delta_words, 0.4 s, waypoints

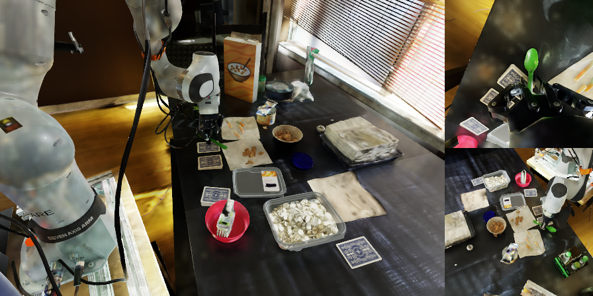R -59 555 712, 0 100 0, 65 0 76, 36. Camera 572, -2 65 76, 100 2 0

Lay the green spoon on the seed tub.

R left 2 up 2 near 1 tipaway 0 close 36
